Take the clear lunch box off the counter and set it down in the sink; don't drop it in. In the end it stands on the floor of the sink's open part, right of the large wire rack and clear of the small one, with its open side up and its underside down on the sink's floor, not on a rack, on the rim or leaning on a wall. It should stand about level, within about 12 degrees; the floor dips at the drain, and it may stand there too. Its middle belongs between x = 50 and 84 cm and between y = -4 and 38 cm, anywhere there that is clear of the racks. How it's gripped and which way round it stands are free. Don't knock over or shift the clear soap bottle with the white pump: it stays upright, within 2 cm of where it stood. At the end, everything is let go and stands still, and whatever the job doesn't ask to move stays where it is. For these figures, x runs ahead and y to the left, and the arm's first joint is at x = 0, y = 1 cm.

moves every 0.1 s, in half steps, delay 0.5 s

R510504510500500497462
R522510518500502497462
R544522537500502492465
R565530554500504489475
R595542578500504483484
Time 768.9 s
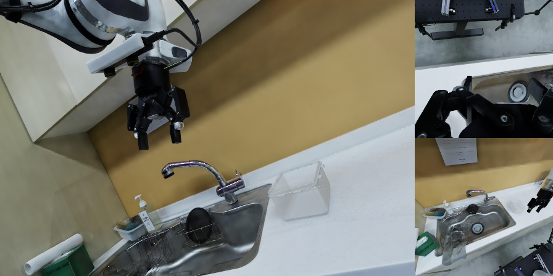C498 R478492352468594493418475552088e429420261

R617552594498506479494
R632560603497506477500
R639564607497506477500
R639568607497508477500
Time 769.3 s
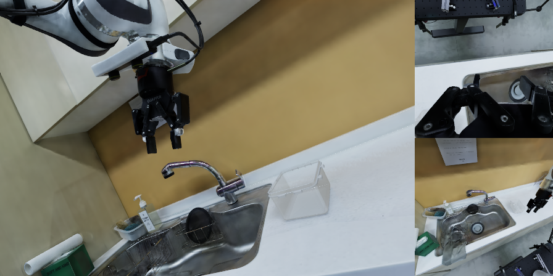C498 R483496357471596496418477552053e431420266

R639568607495508476500
R637572605495508476500
R636576604497508475500
R625574596497508477500
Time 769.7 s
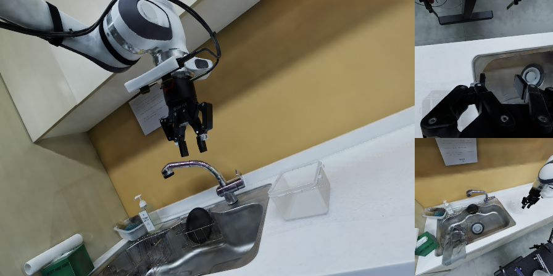C498 R496504369480598497417485554050e437421277

R613572584498510479500
R593560568497508483500
R579550554498508484500
R560532539498506487500
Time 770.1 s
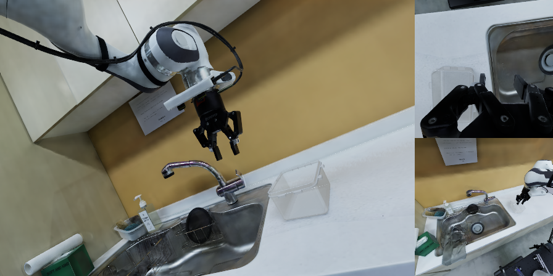C498 R514516384491600498418494557050e445426293

R546518528498506490500
R533504515498504493500
R526494508497504494500
R521490504
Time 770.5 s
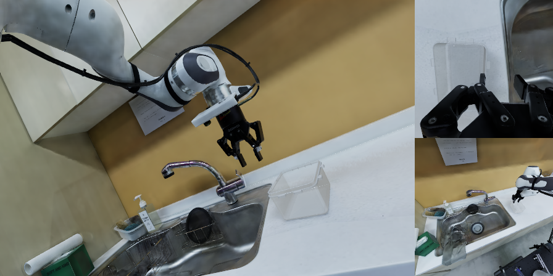C498 R526528395499600498419501559050e451433305

R520492503
R517494500
R517494500
R513496498
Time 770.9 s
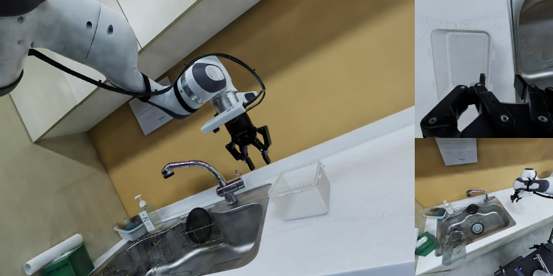C498 R530531398502600498420503559050e453436309

R507498498
hold
hold
hold
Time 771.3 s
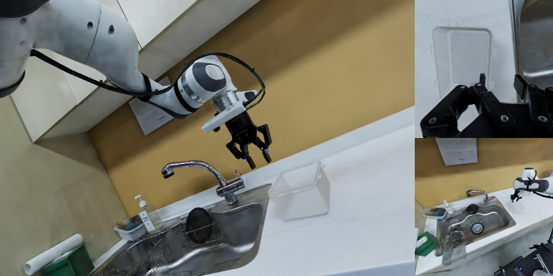C498 R531530398503600498420504560050e453436310

hold
hold
hold
R503508500
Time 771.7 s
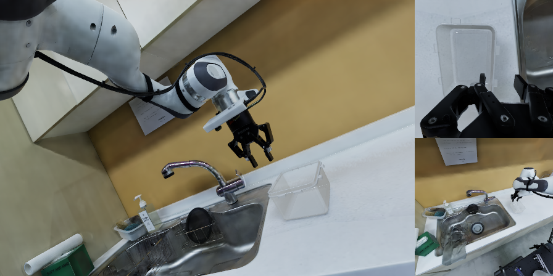C498 R532530398504600497421505561050e454437310

R507518498
R514540497
R520558497
R520576500
R517588503
R509586506
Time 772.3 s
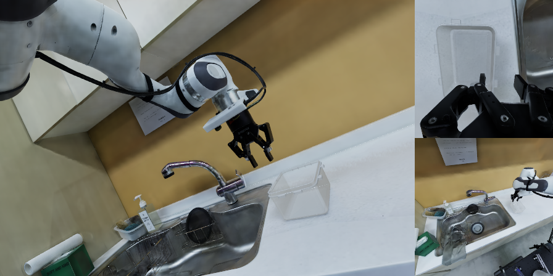C498 R532531398503600496421505561050e454437311

R500578506506498500500
R496560507507498501500
R493544507509498503500
R492530506510498501500
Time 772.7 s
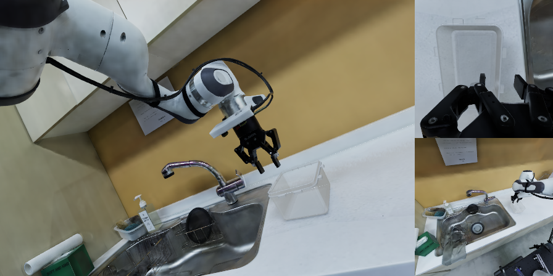C498 R535539397503600494422506562050e456440313

R492520506510498501500
R492514506509498503500
R490508504509498503500
R492506506509496503500
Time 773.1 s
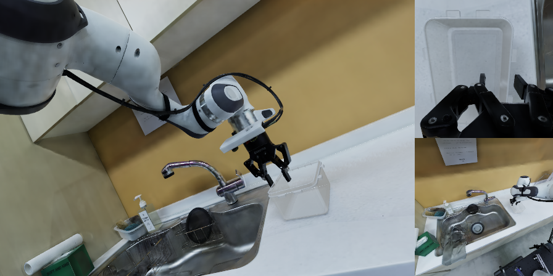C498 R536550396504600493422507562050e458443316

R492506506507496501500
R492506506507496501500
R490504504507496501500
R492502500504498501500
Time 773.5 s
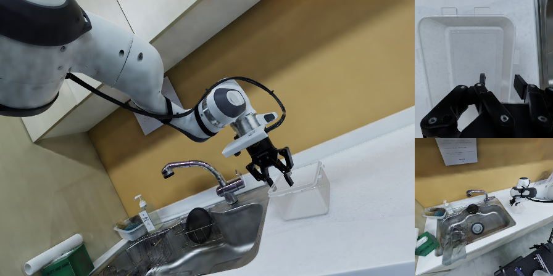C498 R537552396504600494422507562050e458444317

R493498499
R494494497
R494492497
R497492497
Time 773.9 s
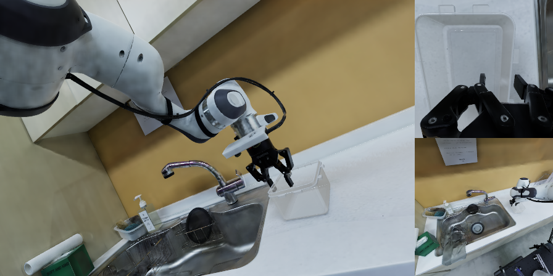C498 R536553397504600496422506562050e458444317

R499496499
hold
hold
hold
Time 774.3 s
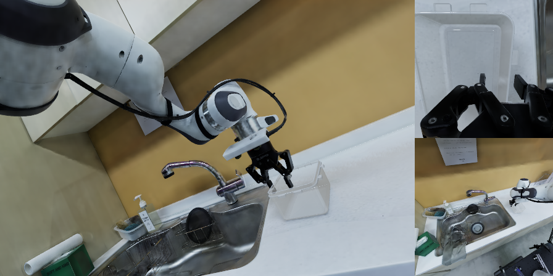C498 R536553397504600497421505561050e458443316

hold
hold
hold
R501502501500500500460
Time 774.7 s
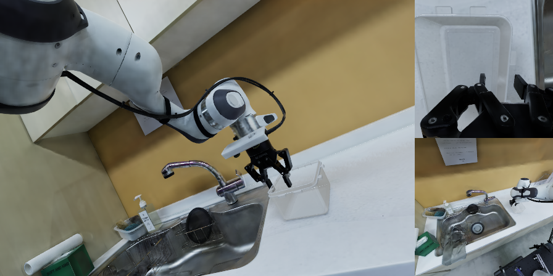C498 R535552397504600497421505561050e458443316

R501500501500500500460
R501500501500500500460
R501500501500500500462
R501500501500500500471
R501500501500500500481
R503500500500500500490
R503500500500500500493
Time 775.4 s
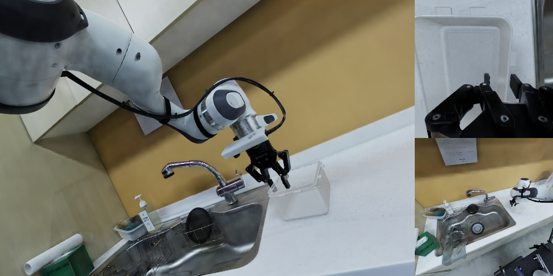C498 R535552397504600497421505561024e458443316

R501492501500500500494
R501484501500500500494
R501462501
R501442501
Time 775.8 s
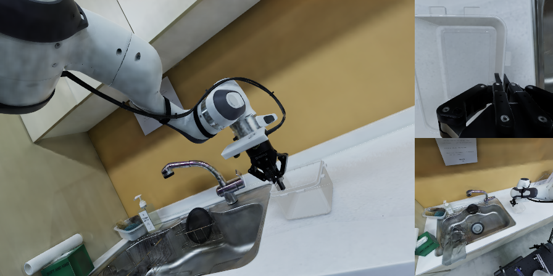C498 R535552397504600497421505561006e458442316

R499432499
R497428497
R497442494
R498454493
R500472492
R500482492
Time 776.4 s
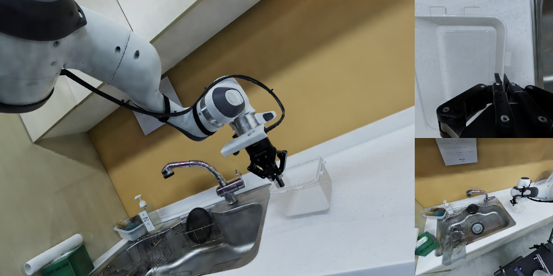C498 R536548398504600498421504562006e457442315

R500488492
R500488492
R501488493
R503490494
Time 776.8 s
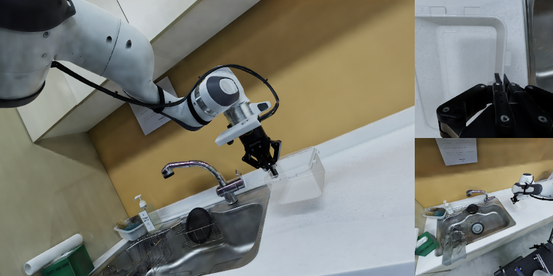C498 R535542398503600499421503562006e457440313

R504494496
R503498497
hold
hold
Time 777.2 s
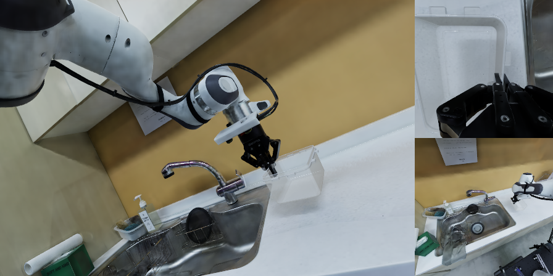C498 R535541398503600498421503561006e456440313

hold
hold
R485502507
R471502513
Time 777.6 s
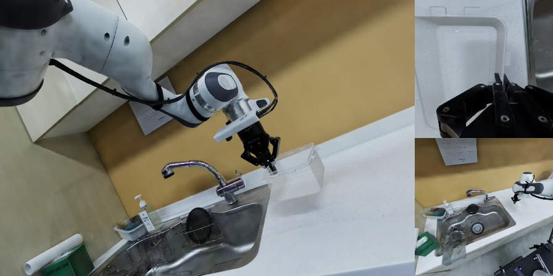C498 R536540397503600497421504561006e456439313

R438502526
R411502537
R374502550
R345500559
R328500565
R324500566
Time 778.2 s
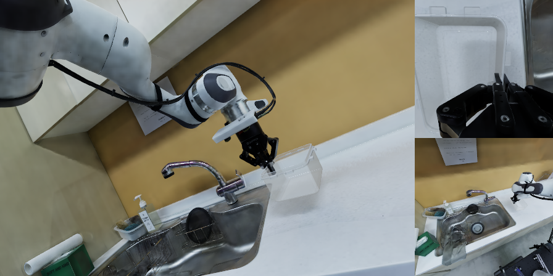C498 R533540399504600497421505561006e455439313

R327500564501502499494
R333502563
R336510563
R338520563
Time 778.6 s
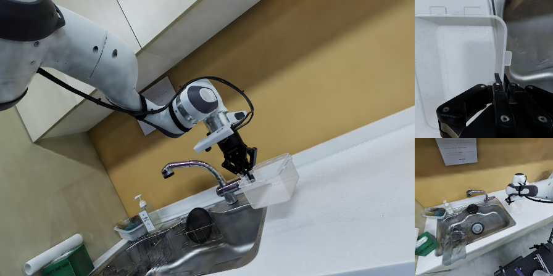C498 R513540409504600496420505560006e449438315

R345546562
R354572565500504497494
R382614561
R405648561
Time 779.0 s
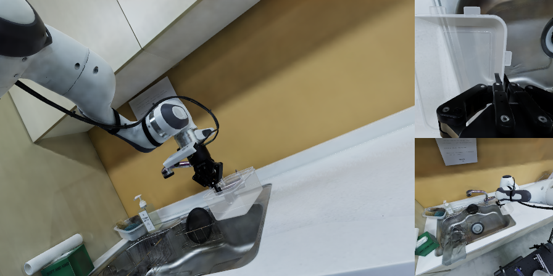C498 R486540421504600496420506560006e441437317

R441676552
R470692540
R491682533
R499668527
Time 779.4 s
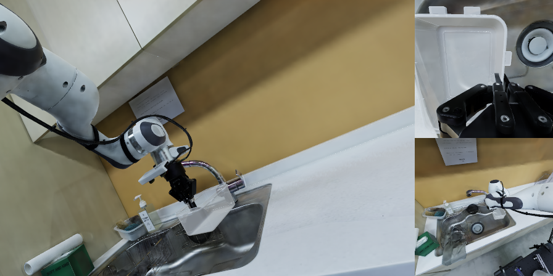C498 R461546428505600495420507560006e435440321

R500640525504504501494
R499620524506504503494
R496594524506504503494
R495578523506504503494
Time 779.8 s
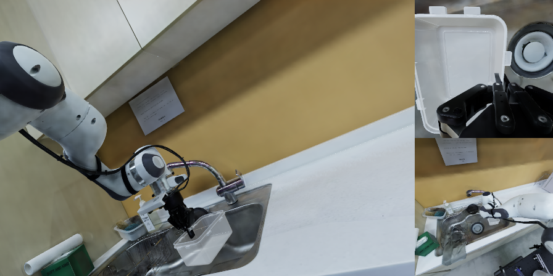C498 R454575432506600494420509560006e432451332

R495560523506504506494
R495548520506506506494
R493536518506506506494
R493530518506506506494
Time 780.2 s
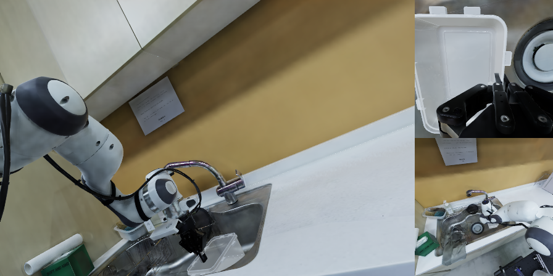C498 R454592432507600494420510559006e433460338

R493524516506506506494
R493522516506506506494
R493518516506506506494
R492516514506506506494
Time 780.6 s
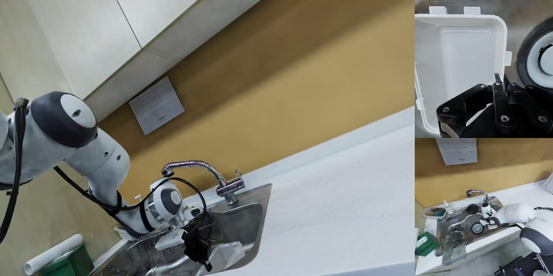C498 R454599433508599494420510559006e433464341

R493514513506506506494
R493514513506506506494
R493514510503504506494
R496510507503502506494
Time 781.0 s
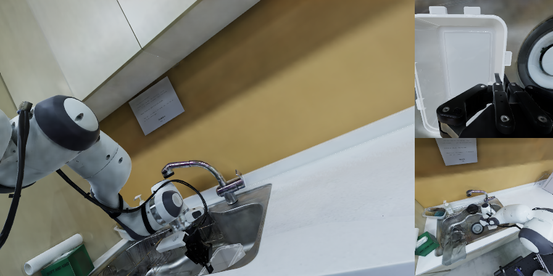C498 R454600433508599494420510559006e433466341

R497506506
hold
hold
hold
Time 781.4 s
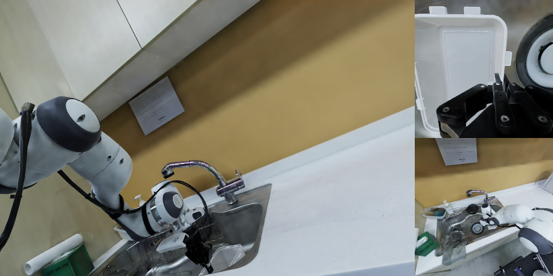C498 R454601434507600495421508561006e433466341

hold
hold
hold
R500498497499498499538
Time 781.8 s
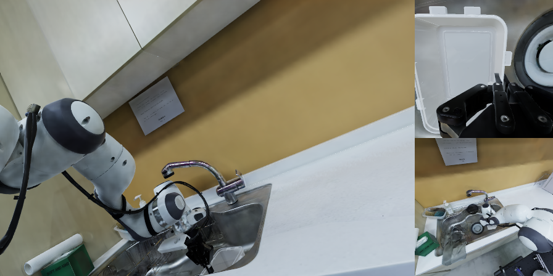C498 R454602435505600496422506562006e434467342

R500498497499498499538
R500498497499498499536
R500498497499500499527
R500486497499500499518
R500474497499500499509
R500440497
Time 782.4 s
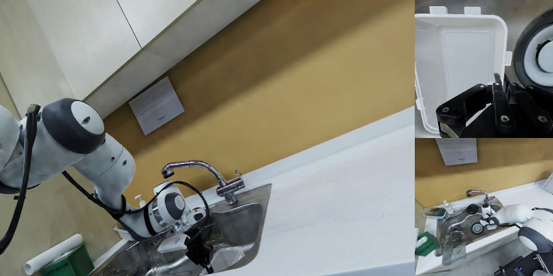C498 R453602435505600496421506561021e434467342

R500410494
R501368490
R501340484
R501340479
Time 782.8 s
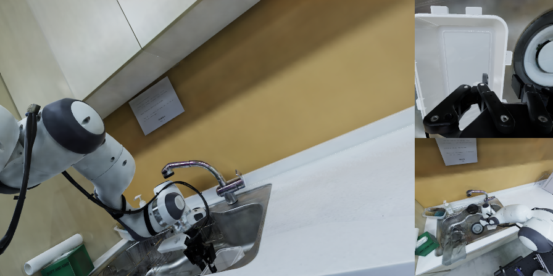C498 R453601435505600497421506561044e434466341

R502352472
R502388466
R504420465
R505452466
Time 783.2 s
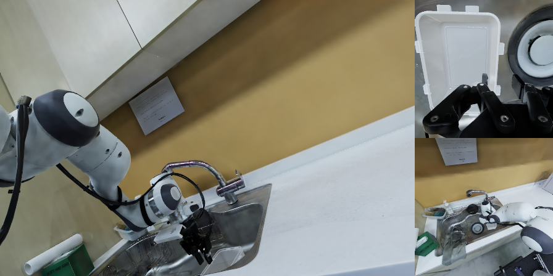C498 R453588438505600498421505561044e434461338

R507472467
R507486470
R505492472
R507492473
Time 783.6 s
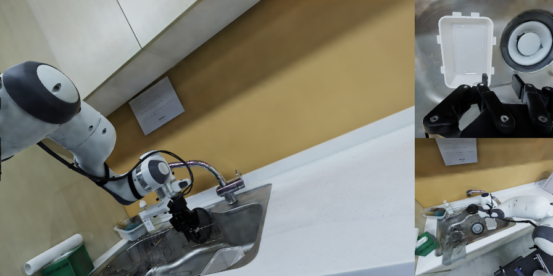C498 R453568439504600498421504561044e434452333

R507492473
R508490474
R505490477
R504492484
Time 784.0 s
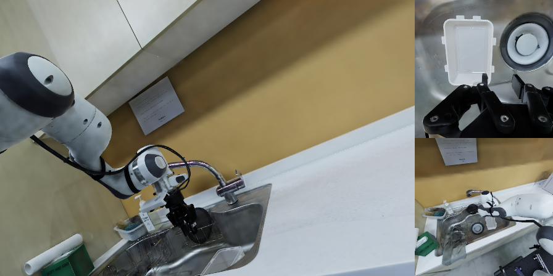C498 R453565438504600498421505561044e433450331

R501494490
R501498496
hold
R501504501
R501504504
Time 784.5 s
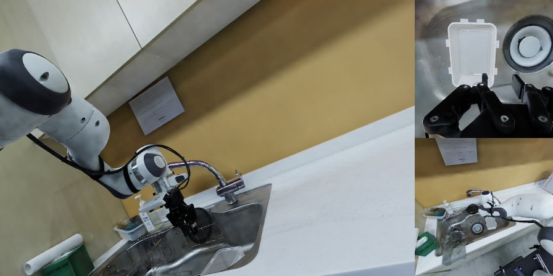C498 R453564435505600496421506561044e433449330

R500502506
R500502506
R500502506
R500502506
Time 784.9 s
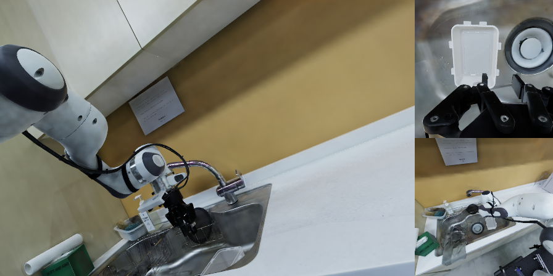C498 R453564434505600496421507561044e433448329

R500502506
R500502506
R500502506
R500502506
R500502506
R500502506
R500502506
R500502506
R500502506
R500502503
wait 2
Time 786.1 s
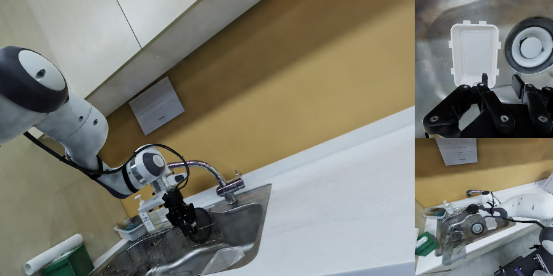C498 R453564435506600496421507561044e433448330

done
